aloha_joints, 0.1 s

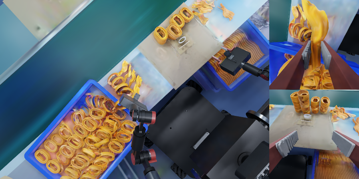R joints 66 -70 -70 -135 28 64 1, 308 -403 137, 77 0 -64, 1 -100 0, 70. L joints -132 -103 133 -89 -20 113 25, 487 130 182, 19 -14 -97, -96 -22 -16, 18. Camera 486 121 1530, 2 -3 -100, -73 -68 0
[-2.305, -1.790, 2.324, -1.555, -0.349, 1.971, 0.432, 0.26, 1.144, -1.216, -1.222, -2.363, 0.487, 1.122, 0.019, 1.00]

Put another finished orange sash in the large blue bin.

[-2.313, -1.669, 2.231, -1.606, -0.406, 1.982, 0.529, 0.00, 1.155, -1.212, -1.217, -2.366, 0.493, 1.139, 0.021, 1.00]
